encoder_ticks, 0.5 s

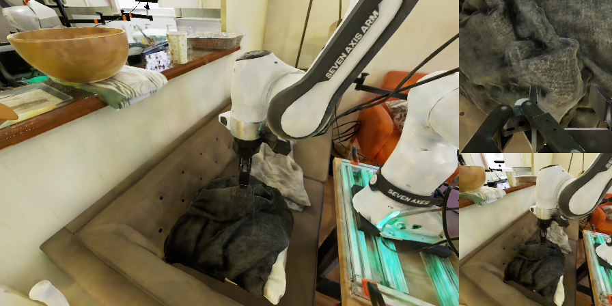R joints 8 1 5 -152 1 153 -2, 404 98 385, -3 1 -100, -26 97 2, 59. Camera 310 481 802, 28 -73 -63, -93 -37 2
2140,2061,2105,314,2061,3790,2024,59

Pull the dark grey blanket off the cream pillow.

2158,2209,2090,325,1994,3939,2100,60
